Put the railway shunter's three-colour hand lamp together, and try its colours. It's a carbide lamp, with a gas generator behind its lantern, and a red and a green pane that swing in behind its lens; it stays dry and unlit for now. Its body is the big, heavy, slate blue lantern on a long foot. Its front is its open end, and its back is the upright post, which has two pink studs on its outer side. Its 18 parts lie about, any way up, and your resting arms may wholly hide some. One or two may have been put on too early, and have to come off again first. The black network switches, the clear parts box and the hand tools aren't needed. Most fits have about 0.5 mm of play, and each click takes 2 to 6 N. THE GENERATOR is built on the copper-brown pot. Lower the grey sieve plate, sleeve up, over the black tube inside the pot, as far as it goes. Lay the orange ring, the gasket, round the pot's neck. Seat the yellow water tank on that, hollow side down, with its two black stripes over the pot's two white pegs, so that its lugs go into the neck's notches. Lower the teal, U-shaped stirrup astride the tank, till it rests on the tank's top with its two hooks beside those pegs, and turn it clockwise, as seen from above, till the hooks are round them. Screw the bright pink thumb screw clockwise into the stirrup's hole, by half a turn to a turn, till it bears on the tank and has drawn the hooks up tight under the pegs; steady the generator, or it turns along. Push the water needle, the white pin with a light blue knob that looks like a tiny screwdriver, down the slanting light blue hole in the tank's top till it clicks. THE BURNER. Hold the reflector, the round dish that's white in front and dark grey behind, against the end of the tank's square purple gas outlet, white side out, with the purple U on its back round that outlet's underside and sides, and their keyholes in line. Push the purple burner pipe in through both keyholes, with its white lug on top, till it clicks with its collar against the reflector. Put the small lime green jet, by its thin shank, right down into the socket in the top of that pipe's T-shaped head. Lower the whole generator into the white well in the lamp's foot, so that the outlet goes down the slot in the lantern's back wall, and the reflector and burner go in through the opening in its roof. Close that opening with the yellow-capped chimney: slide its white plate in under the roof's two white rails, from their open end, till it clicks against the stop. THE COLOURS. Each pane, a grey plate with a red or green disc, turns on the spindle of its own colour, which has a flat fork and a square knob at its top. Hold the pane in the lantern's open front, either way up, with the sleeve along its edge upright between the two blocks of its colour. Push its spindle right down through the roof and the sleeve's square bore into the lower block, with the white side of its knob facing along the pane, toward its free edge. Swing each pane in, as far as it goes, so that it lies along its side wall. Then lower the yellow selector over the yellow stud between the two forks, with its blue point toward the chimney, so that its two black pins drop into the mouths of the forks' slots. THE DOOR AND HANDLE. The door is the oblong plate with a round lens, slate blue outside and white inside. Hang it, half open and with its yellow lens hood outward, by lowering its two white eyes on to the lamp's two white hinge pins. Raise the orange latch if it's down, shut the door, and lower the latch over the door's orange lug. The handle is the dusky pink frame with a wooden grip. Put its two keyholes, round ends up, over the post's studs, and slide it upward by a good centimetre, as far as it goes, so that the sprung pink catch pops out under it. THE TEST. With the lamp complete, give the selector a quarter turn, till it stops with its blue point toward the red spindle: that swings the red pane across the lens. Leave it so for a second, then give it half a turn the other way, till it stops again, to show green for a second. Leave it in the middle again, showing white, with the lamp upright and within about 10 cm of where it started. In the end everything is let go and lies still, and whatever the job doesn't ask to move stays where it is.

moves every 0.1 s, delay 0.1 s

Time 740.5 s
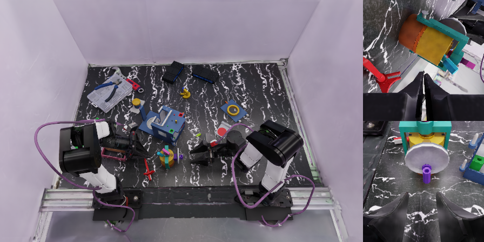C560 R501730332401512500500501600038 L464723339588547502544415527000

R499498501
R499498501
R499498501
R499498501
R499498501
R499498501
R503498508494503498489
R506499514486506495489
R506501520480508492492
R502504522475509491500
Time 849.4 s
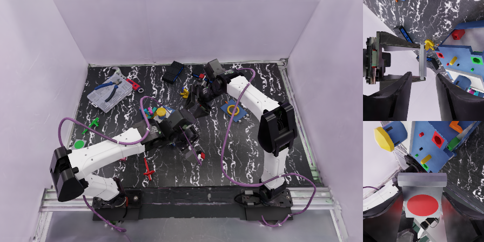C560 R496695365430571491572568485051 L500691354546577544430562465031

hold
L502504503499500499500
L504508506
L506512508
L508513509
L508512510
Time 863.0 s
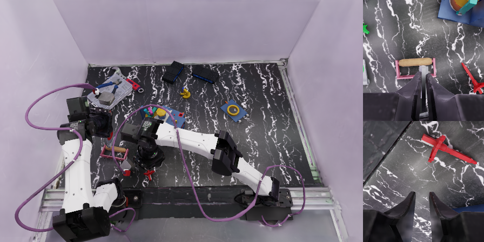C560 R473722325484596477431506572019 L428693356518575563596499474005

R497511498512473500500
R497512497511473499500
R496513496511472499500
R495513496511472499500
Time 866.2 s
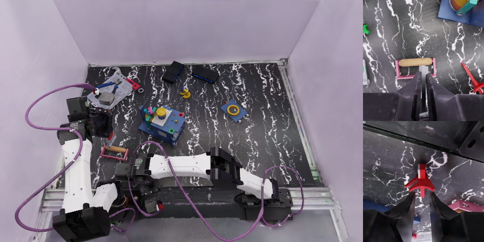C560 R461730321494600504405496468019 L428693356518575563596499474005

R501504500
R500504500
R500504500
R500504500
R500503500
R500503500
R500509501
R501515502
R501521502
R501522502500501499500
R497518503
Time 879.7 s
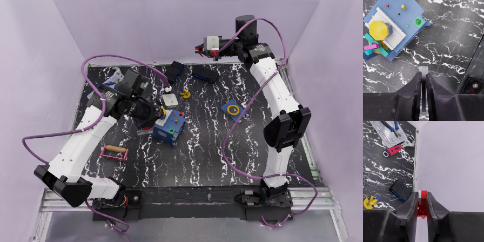C560 R508654415405521524502428569010 L473676347550583523532507405005

R499498501 L499501498
R499500500
hold
R500500502
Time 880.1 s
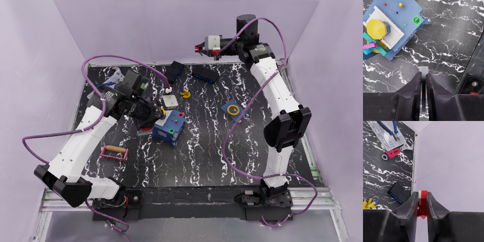C560 R508653414404518523502427569010 L472676346549584522531507405005

R500500502
R500501502
R500505502
R500507502
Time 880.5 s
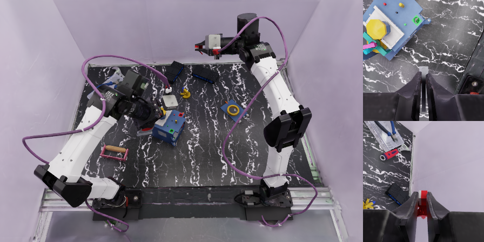C560 R508651414404517523503426567010 L472676346549584522531507405005

R500507502
R494515493491498501490 L513504499501508503496
R488523484483495503490 L525508498501515507496
R483529475476493504490 L535513498502521510496
R480528468473491505490 L537516500503522512496
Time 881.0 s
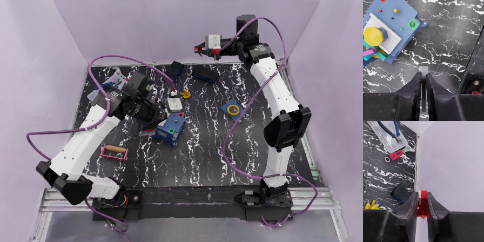C560 R507655413404518521503432574011 L477677344549586518521508403005

R477520462474490506490 L534518500505522512496
R474515456475489506490 L533516500506522512496
R474514452476488505490 L533517500507522511496
R476511451477488504490 L533518501508522511496
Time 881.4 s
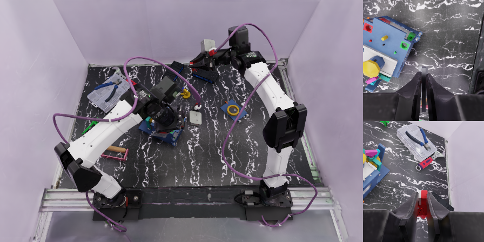C560 R503667406403520511501454589011 L487683342542591509499510401005

R483502461485491504490 L522513503507515508496
R485505461485491503490 L522512504508514507496
R485509460484491502490 L524512505509515507496
R487508463486492502490 L523510505508513506496
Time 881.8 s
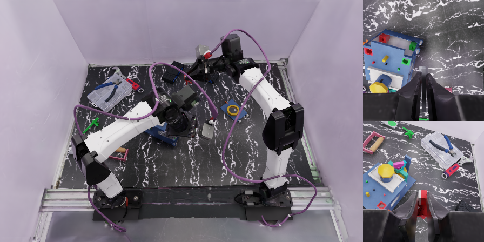C560 R497674394402518498494476597011 L495689340532595505476513404005

R486514462486491501490 L525514503508514506496
R487518462487491501490 L522515504508513506496
R488521461487491501490 L523513504508514506496
R491520465490493501490 L527518502510517508496
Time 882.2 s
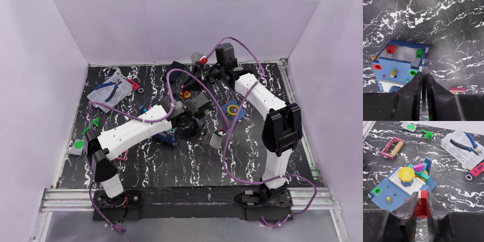C560 R494682385402518490488493599011 L501694339525597506460516410005

R493517470494494502490 L531522502511519509496
R496511479499496502490 L531525503513520510496
R497507484502496503490 L531526504513521511496
R497499487504496503490 L529526507515520510496
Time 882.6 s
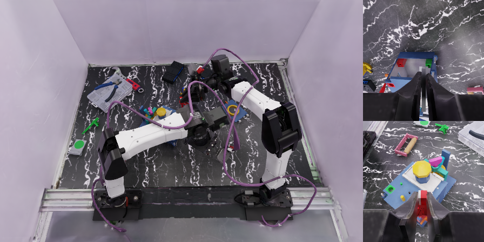C560 R492691379403518485485503599011 L509702337517598509441517421005

R497496487503496503490 L528525509516520510496
R497494487503497502490 L525525510517520511496
R497494487502497502490 L523527512517520512496
R497495487502497502490 L518529515518520513496
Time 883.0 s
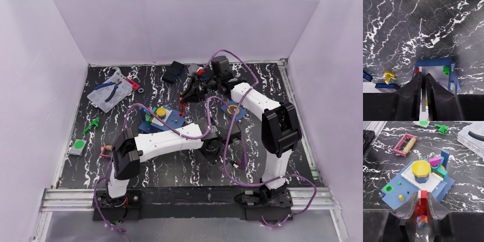C560 R492691379403517485485502599011 L516709337510598517426519435005

R497494487502497502490 L515529519518520513496
R498494489501497502490 L507529524519519514496
R497494490500497501490 L500531528520518515496
R497496491 L487529534520515515496
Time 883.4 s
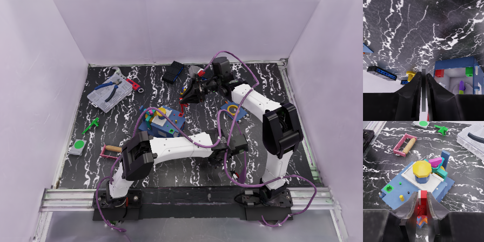C560 R492691379402516485485499599011 L521717341505595530413519455005

R498499492 L478525538519513514496
R500502496 L474519538517510512496
R504504504 L471509536514506507496
R505505506499503498490 L471500531512504503496
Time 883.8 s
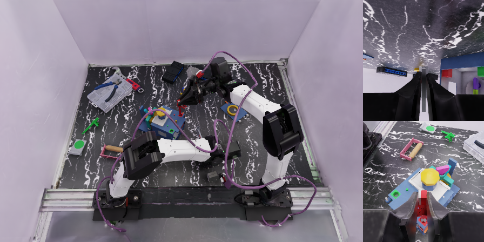C560 R490689374403515480480499598010 L515729349495590543404509472005

R504504506 L473493524510502500496
R502503505 L478488520509502499496
R502502506 L484489516508501499496
R502502506 L484492513506500500496
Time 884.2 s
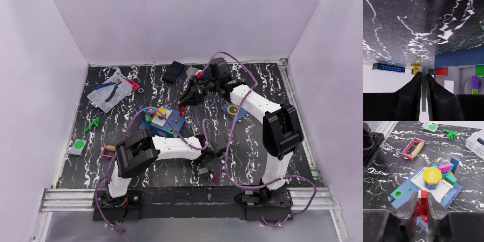C560 R491690374403515480480501598011 L508730355495587549403508475005

R501501506 L483495511505500500496
R501501505 L483495509504499500496
R500501504 L483493509504499500496
R499500503 L485492510504498500496
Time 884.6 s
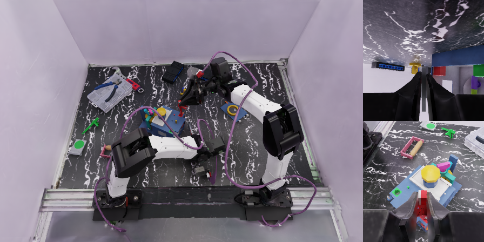C560 R491690375403516481481501598011 L505731356496587550403509477005

R499500502 L483493510504498500496
L482494510504498500496
L484494508504499501496
L487493507504499500496
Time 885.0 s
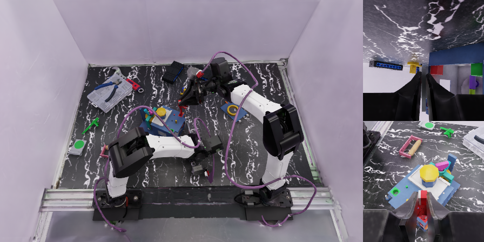C560 R491690375403516482482500598011 L503731358496586550403509477005

L491493506503499500496
L490494505503498500496
L490494505503498501496
L490494505503498501496
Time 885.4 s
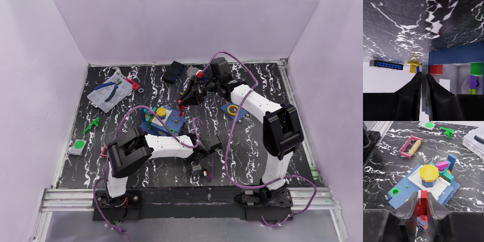C560 R491690375403516482482500598011 L503731358496586551403509477005

L491494505503498500496
L493496503
L497498502
hold
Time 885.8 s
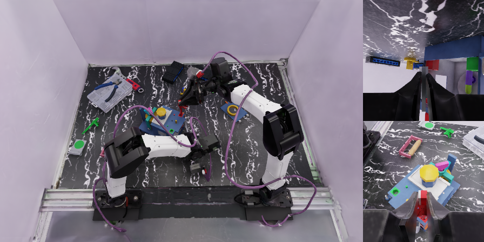C560 R491690375403516482482500598011 L500729359496585553403510476005

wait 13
L499501500
L498501501498500499496
L497501502
L496501503
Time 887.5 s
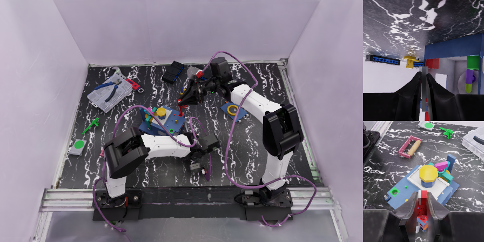C560 R491690375403516482482500598011 L500729360496585553404510476005

L496501502
L496502501
L496502499
L497501498
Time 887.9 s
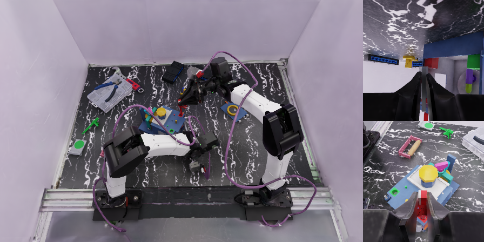C560 R491690375403516482482500598011 L500729361495584553404510475005

L498498499499501499496
L499495499
L499493500500500498496
L499491500
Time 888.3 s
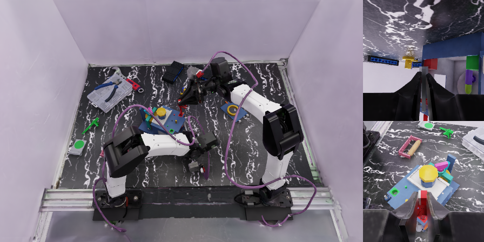C560 R491690375403516482482500598011 L499729361495585553403509476005

L500489501502500498496
L500487502502500498496
L500487502502500498496
L500487502502500497496
L499488502502499499496
L498490502503499500496
L497491502503499501496
L496493502503500502496
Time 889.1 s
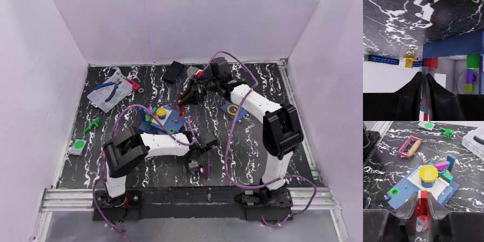C560 R491690375403516482482500598011 L499729362495584554403509476005

L496494502503500503496
L495495502503500504496
L493498502503500506496
L491500503504499508496
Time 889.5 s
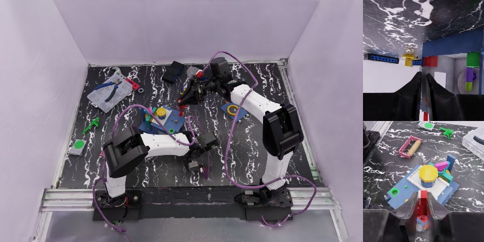C560 R491690375403516482482500598011 L499729362494584554403509476005

L489502504504499509496
L488503504504499510496
L488502504503499508496
L489502503501500506496
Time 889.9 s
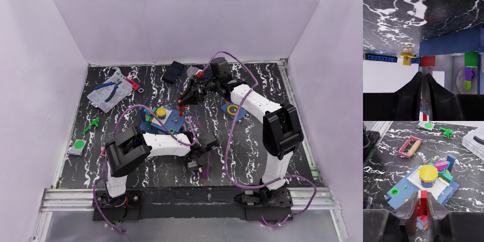C560 R491690375403516482482500598011 L497729363490582557403505476005

L490501502501500505496
L491501502500500505496
L491501502501500504496
L492501502501499504496
